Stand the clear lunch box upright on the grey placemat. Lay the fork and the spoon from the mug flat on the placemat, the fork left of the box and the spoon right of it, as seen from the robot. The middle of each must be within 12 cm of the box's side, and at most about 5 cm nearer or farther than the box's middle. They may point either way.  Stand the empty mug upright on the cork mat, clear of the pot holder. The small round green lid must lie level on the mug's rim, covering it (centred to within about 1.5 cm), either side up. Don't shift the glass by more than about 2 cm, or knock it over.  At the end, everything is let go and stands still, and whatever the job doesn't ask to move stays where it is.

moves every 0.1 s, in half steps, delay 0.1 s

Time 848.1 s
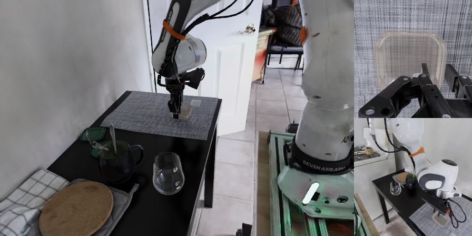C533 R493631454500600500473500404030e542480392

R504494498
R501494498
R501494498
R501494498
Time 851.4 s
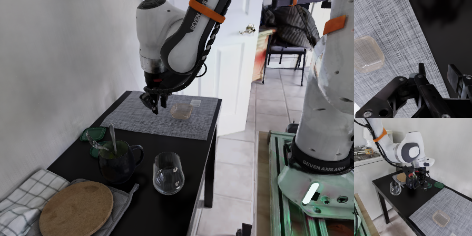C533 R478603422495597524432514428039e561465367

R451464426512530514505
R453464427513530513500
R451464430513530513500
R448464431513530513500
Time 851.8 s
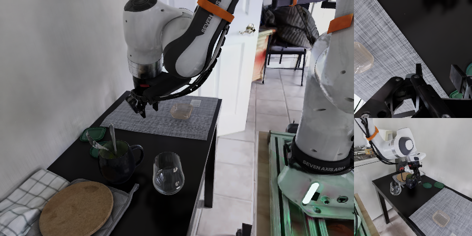C533 R471599410491595531421513439045e564464363

R442464434512530514500
R435464437514530516500
R431466437514530516500
R430468438514528516500
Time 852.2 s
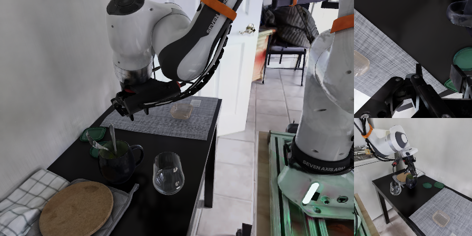C533 R465594399489592538412509453045e565463360

R443478456510520511500
R446486462509518508500
R447494468507516507500
R446498469506516506500
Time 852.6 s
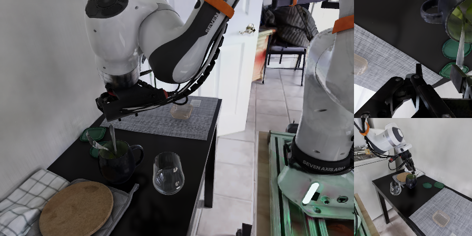C533 R459589392487588545407505463045e564464358

R450502470504512505500
R451510477505510503500
R456516485505508503500
R458522488503508502500
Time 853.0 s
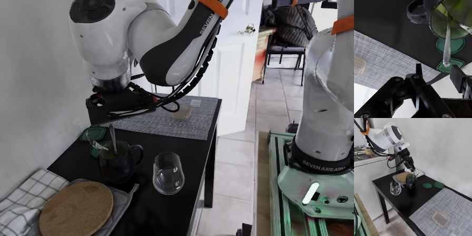C533 R454588388486587548405502469045e561464358

R461524488503508502500
R461524488503508502500
R461522488503506502500
R463520487502506501500
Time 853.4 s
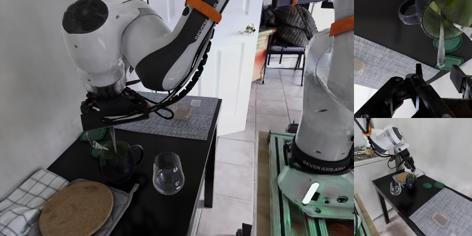C533 R452589387486585550404500473045e558465358

R469518490
R473514491
R476512493
R479510492
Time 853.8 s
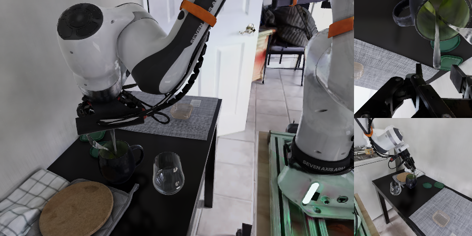C533 R450590387486585551403498475045e555466358

R481510493
R482512491
R484512492
R487510494
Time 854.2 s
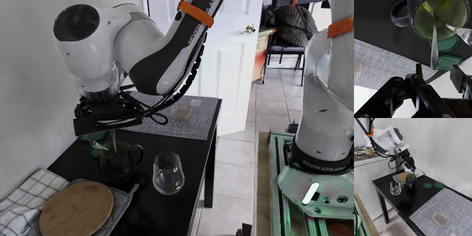C533 R449591386486585551403499475045e554466358

R493506500
hold
hold
R503496502
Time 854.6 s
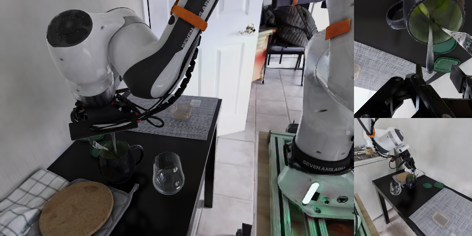C533 R447592386487585551403500475045e551467358

R503496502
R504496500
R504496500
R504496498
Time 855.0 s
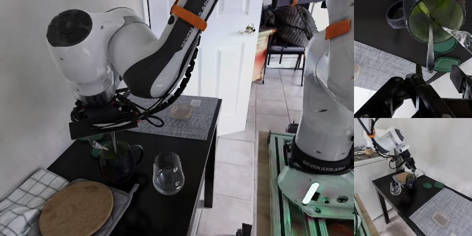C533 R447592386487585551403500476045e551467358

R504496498
R504496498
R505498499
R505498499
R505500499
R505502499
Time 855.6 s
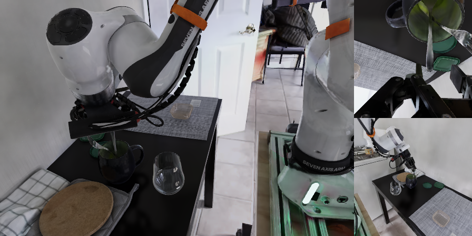C533 R447592386487585551403499475045e552467358

R505502499
R505502499
R505502499
hold
hold
